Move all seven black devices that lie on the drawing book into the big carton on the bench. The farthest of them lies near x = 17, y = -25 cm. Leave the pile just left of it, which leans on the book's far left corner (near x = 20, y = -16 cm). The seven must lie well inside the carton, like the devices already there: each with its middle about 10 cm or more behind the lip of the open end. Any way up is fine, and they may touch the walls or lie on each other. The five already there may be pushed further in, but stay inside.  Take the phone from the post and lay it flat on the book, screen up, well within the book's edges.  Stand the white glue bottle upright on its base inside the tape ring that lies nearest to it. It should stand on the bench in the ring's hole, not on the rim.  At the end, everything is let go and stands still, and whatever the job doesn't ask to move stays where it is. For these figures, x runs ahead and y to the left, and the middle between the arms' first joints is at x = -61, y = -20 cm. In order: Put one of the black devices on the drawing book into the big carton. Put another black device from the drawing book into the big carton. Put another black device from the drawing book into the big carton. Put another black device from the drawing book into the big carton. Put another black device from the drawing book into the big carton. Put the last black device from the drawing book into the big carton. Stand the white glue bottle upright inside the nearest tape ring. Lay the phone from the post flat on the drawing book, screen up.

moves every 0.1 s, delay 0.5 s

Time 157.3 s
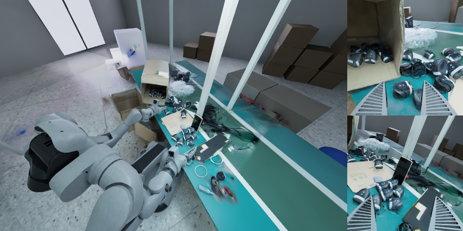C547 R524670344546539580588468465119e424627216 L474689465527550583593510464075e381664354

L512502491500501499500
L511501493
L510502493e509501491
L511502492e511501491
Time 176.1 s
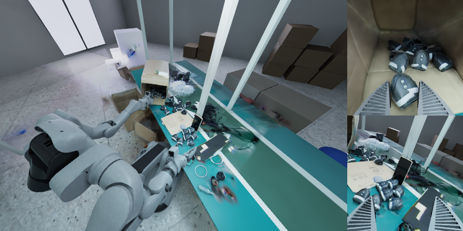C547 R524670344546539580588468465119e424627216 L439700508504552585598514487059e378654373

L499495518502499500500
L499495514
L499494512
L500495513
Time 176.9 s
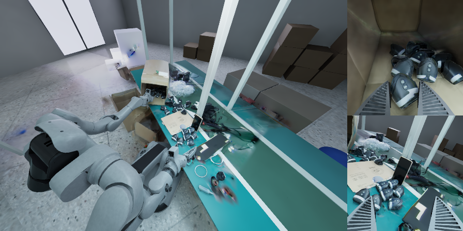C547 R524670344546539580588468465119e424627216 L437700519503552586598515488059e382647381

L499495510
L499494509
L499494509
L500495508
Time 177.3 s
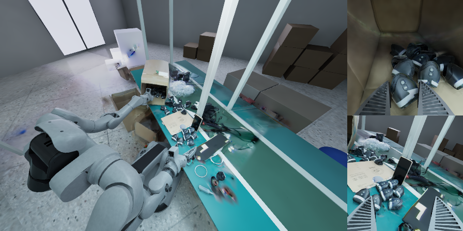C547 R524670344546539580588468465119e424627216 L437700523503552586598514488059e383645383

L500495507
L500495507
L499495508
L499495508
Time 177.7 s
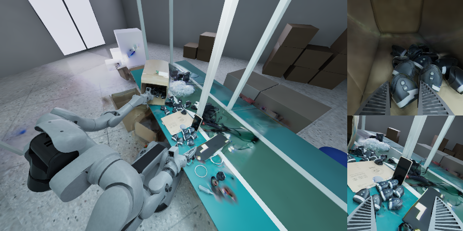C547 R524670344546539580588468465119e424627216 L437700526503552586598514488059e384642385

L499495508
L499495508
L499495508
L499495508
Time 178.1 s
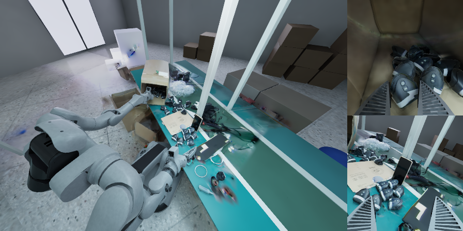C547 R524670344546539580588468465119e424627216 L437700527503551586598514488059e385640387

L500495506
L500495504
L500495503
L500496503
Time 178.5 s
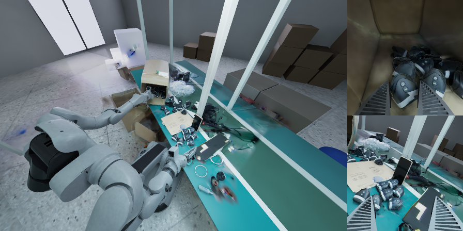C547 R524670344546539580588468465119e424627216 L437700530503551586598514488059e385638389

L500496503
L500497502
L500498501
hold
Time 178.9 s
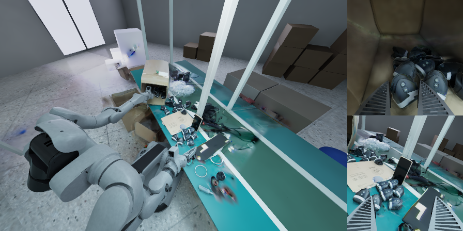C547 R524670344546539580588468465119e424627216 L437700531503551586598514488058e386637390

hold
L500499500500500500517
L500499500500500500517
L500500500500500500510
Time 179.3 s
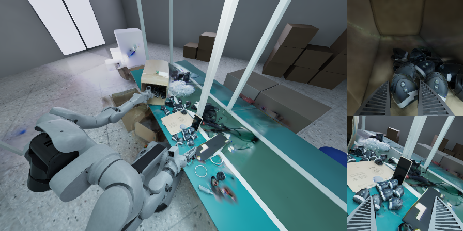C547 R524670344546539580588468465119e424627216 L437699531503551586598515488058e386637390

hold
hold
hold
hold
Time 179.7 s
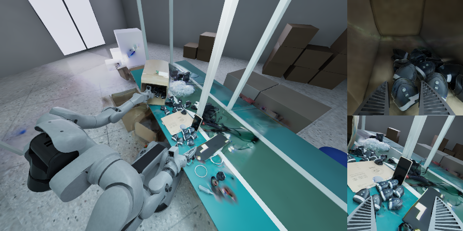C547 R524670344546539580588468465119e424627216 L437698531503551586598515488068e386637390

L500498494
L500496489
L499498485
L499499484
L500499484
L500499484
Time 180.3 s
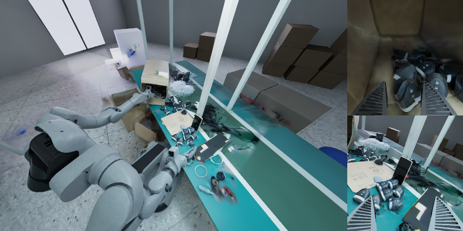C547 R524670344546539580588468465119e424627216 L437697531503550586598515488073e386637389

L501499484
L501499484
L501501488
L502502487499501500500
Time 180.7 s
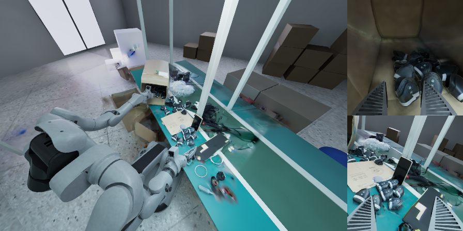C547 R524670344546539580588468465119e424627216 L437694527503550587598515488073e383642386

L503501485
L502501484499501500500
L503501483498502499500
L502501483
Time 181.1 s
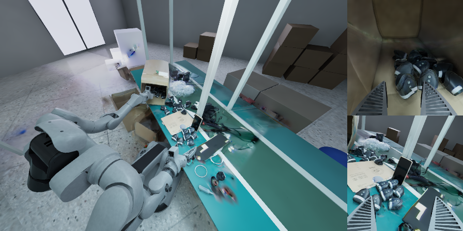C547 R524670344546539580588468465119e424627216 L437692522502550587598515488073e382646382

L501500484499501500500
L502501484500502500500
L503501483
L501503487
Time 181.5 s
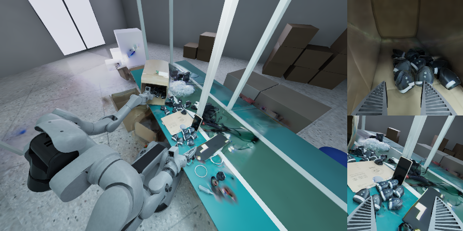C547 R524670344546539580588468465119e424627216 L439691516504550587598516486073e380649379

L503503487499502500500
L504502485
L504502483499503500500
L505503483499503500500
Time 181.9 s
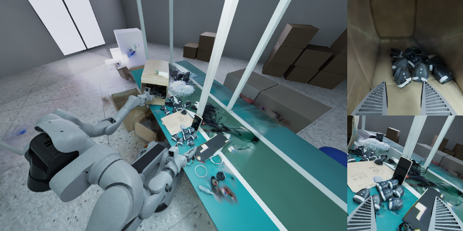C547 R524670344546539580588468465119e424627216 L439690511506550587598515484073e378652375

L504503483499503500500
L504502483499503499500
L504502483499503499500
L504503483
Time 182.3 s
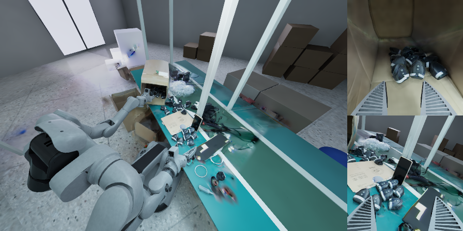C547 R524670344546539580588468465119e424627216 L440689506508550586597516482073e376654372

L503503488499502500500
L505503488
L507502486499502500500
L508503484499503500500
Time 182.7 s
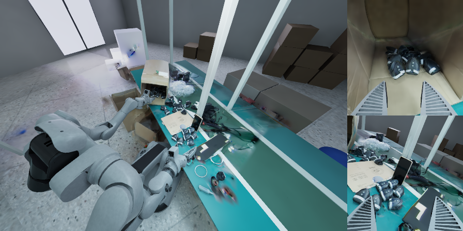C547 R524670344546539580588468465119e424627216 L442688500511550586596515478073e373657369

L508503484
L508503484499502499500
L508502484499502499500
L508502484499503500500
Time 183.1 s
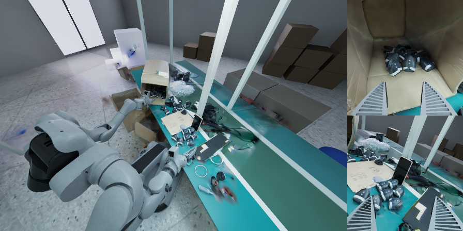C547 R524670344546539580588468465119e424627216 L443688496513550586596515476073e372658367

L507502486
L508503487
L511503487499501499500
L512503487
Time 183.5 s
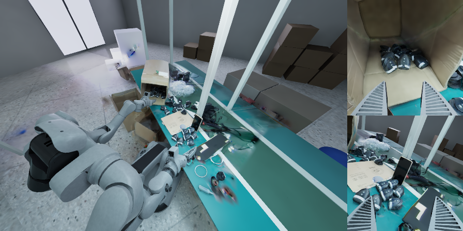C547 R524670344546539580588468465119e424627216 L446688490516550585595515473073e371660364

L511502488500501499500
L511502488
L510500489500501499500
L511500489e500501498
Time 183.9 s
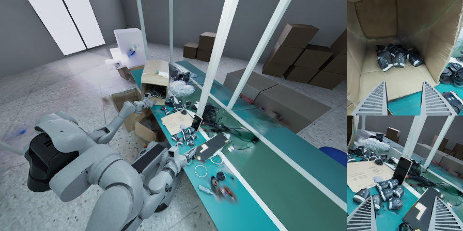C547 R524670344546539580588468465119e424627216 L449688486518550585595515471073e371661362

L508500491
L509500493500501499500
L512500493
L515501492
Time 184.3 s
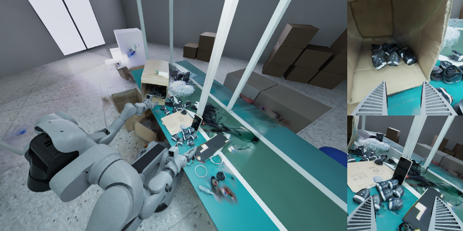C547 R524670344546539580588468465119e424627216 L454688481520550584594514469073e372662360

L514501493
L513499494500500498500
L513499494
L513500494
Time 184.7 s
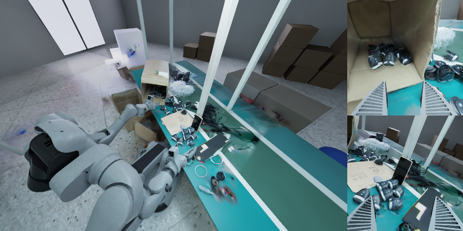C547 R524670344546539580588468465119e424627216 L457688478521550584594513468073e373662359

L513500493
L509499496
L510499496500500498500
L512499495e512502492
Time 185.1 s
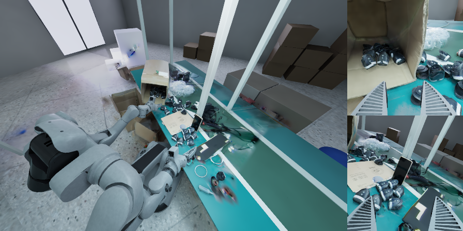C547 R524670344546539580588468465119e424627216 L463689475523550584594512467073e376662359

L513499494e514502492
L516503491
L515502492
L513499494500500498500
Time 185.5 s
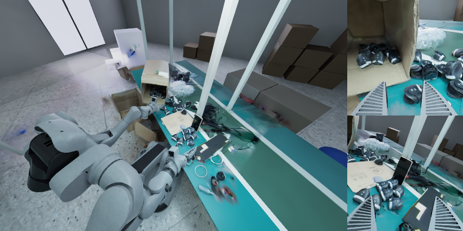C547 R524670344546539580588468465119e424627216 L468689472523550583594511467073e379663358

L513499494
L513500494
L510500496
L510498496e510501493
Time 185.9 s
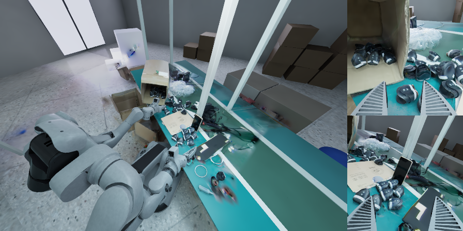C547 R524670344546539580588468465119e424627216 L473689470524550583594510467073e383663356

L512499495500500499500e511501492
L516501492
L514501492500500498500
L514500493
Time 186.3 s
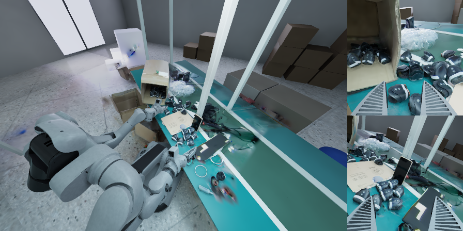C547 R524670344546539580588468465119e424627216 L478689467525550583594509467073e387663355

L513500494
L513500494
L514498495500500498500
L510499496
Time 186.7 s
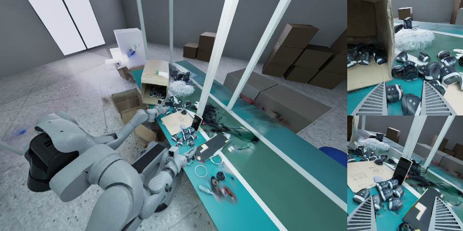C547 R524670344546539580588468465119e424627216 L483689465525549583594508466073e391663353

L509499496500500499505
L512499495500500499505
L514499494
L514499494
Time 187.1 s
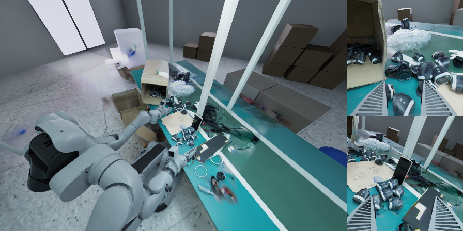C547 R524670344546539580588468465119e424627216 L488690463526549583594507466073e394662352

L513498494
L513498494
L514499494500500498500
L514499494
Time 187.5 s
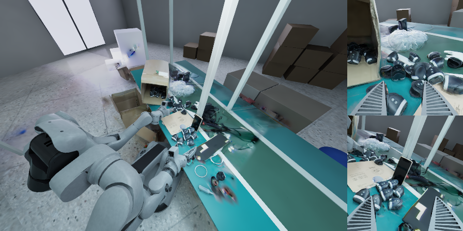C547 R524670344546539580588468465119e424627216 L492690461527549583594506466077e396662352

L510499496
L510498496
L512498495
L514498494500500498500
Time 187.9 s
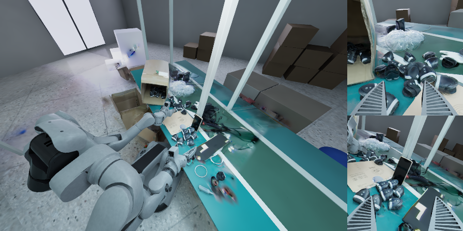C547 R524670344546539580588468465119e424627216 L498690458527548583594505466077e400661351

L514498494
L513499494
L513499494
L514498494
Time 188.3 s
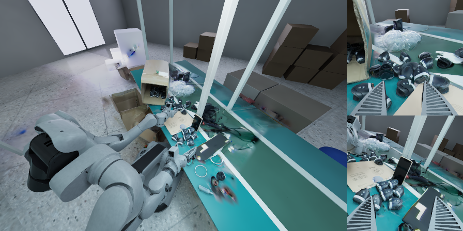C547 R524670344546539580588468465119e424627216 L502690456528548583594505466077e402660351

L514498494501500498500e506495505
L510498496e503497506
L506500498
L509500496
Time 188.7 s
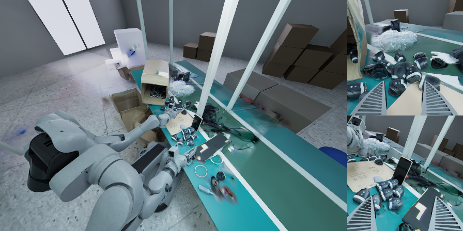C547 R524670344546539580588468465119e424627216 L508690453529548583594503465077e405659350

L511500495
L510499495
L509499496
L508499497499500499500
